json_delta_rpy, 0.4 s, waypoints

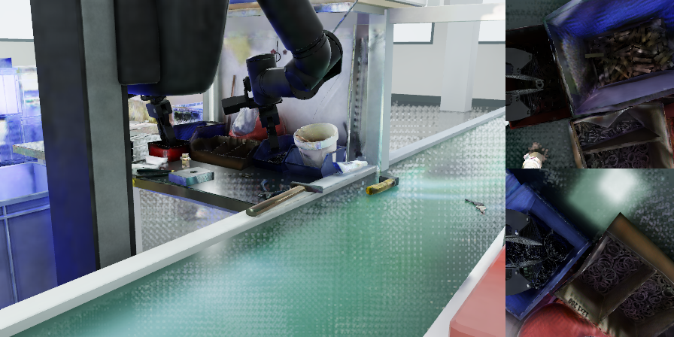R 524 78 63, 48 17 -86, 61 64 47, 21. L 414 436 41, 24 -10 -96, -29 -96 3, 9. Camera -711 -795 364, 77 60 -24, 61 -79 0

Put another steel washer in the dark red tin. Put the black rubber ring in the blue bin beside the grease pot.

{"right": {"position": {"x": -0.6, "y": 0.1, "z": 1.0}, "rotation": {"roll": 0.2, "pitch": 0.2, "yaw": 0.3}, "grip": 0.42}, "left": {"position": {"x": -1.2, "y": 0.6, "z": 9.5}, "rotation": {"roll": -0.1, "pitch": 0.1, "yaw": 0.0}, "grip": 0.26}}
